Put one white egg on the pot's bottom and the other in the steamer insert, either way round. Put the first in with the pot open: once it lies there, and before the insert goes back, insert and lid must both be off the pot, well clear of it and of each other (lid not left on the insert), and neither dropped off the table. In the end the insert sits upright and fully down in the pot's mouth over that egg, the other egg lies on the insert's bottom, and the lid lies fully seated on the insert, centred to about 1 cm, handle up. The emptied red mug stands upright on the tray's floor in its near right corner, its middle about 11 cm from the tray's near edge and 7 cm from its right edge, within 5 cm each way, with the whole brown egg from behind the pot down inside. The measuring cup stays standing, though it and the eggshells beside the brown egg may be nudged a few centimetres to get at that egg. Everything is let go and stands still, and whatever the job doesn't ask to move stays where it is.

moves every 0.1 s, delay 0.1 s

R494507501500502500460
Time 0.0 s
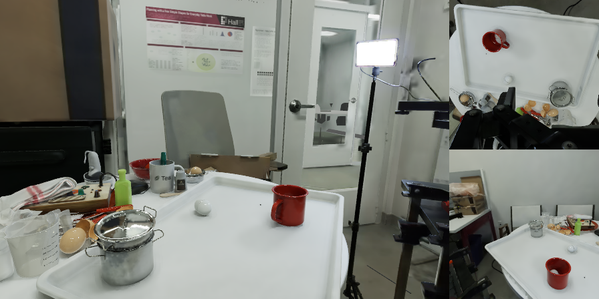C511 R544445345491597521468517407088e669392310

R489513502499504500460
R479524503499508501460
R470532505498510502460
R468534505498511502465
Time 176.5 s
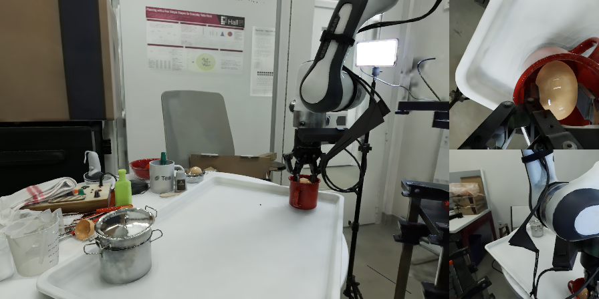C511 R559567440500600499401500487043e598410386

R498507503
R499504502
hold
hold
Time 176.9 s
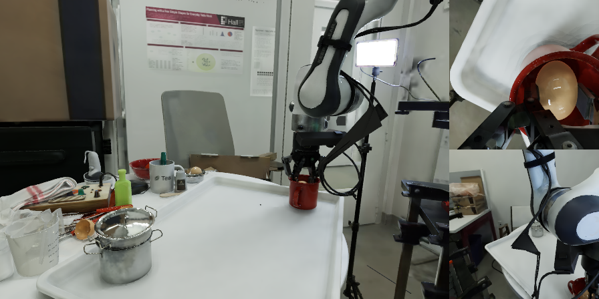C511 R559570441500600500401500487043e597412387

hold
R501498499
R501498499
R501498499
R501498499
R501499499
R501498499
R501499499
R501499499500500500514
R501499499
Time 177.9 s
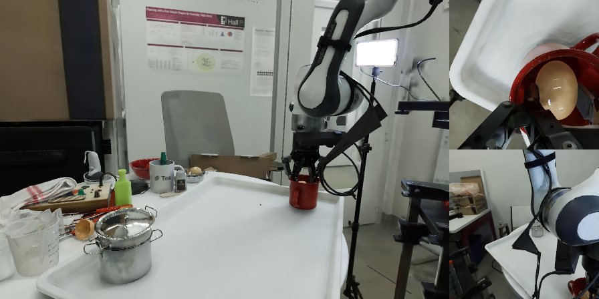C511 R559570441500600500401500487043e597412387

R501499499
R501499498
R501499498500500500496
R500499498
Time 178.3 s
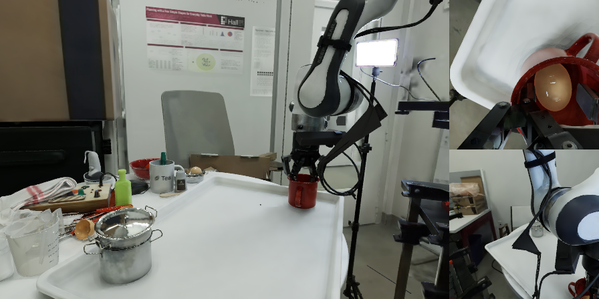C511 R559569442500600500401500487050e597412387

R500499498
hold
hold
hold
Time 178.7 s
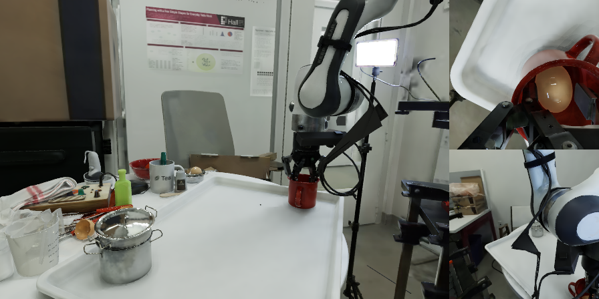C511 R559570441500600500401500487046e597412387

R500500500
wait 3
R500493500
R500485500
R501471499
R502459497
R503450494
R504444491
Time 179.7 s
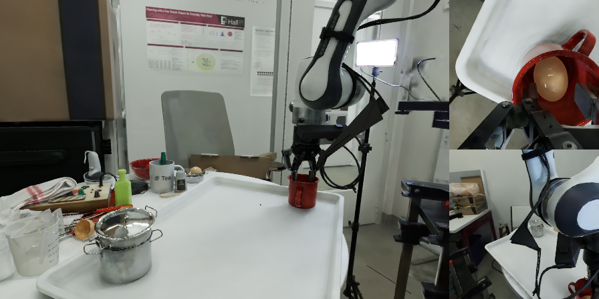C511 R559563442499600502401500487046e599407384

R505441488
R506439485497500500500
R507445483497500500540
R508451483497500500540
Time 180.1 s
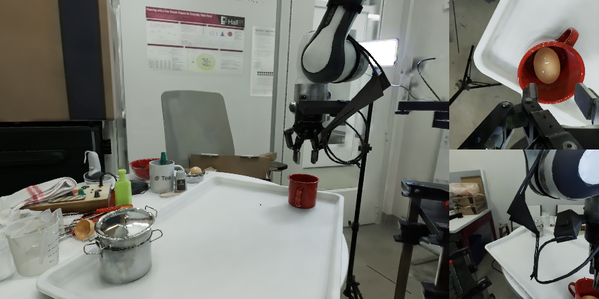C511 R559547441500600503401501487048e603398375

R507463485497500501539
R506473487497499501529
R504484490497499501520
R502492493496498501511
